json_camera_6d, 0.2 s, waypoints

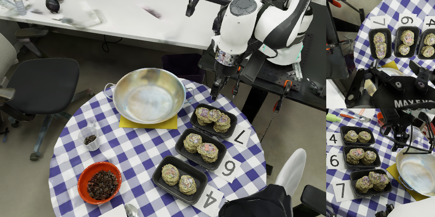R 206 -62 903, 0 60 80, -51 69 -51, 88. Camera 958, 0 -60 -80
{"arm": {"position": [0.206, -0.062, 0.903], "rotation": [0.858, 0.412, -0.308, -0.514, 0.687, -0.513], "gripper": 0.088}}

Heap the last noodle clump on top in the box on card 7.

{"done": true}
